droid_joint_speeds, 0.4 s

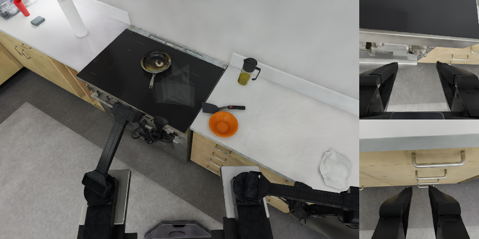R joints -107 64 32 -70 -41 -7, 32 -607 115, 52 -33 -79, -52 -85 1, 23. L joints -31 57 27 18 -38 -20, 367 43 149, 47 -49 -74, -50 -83 23, 58. Camera -134 -35 1269, 47 1 -88, 0 -100 -2

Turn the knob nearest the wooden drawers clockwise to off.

[0.00, 0.00, 0.00, 0.00, 0.00, 0.00, 0.70, 0.00, 0.05, -0.04, 0.03, -0.01, -0.05, 0.25]
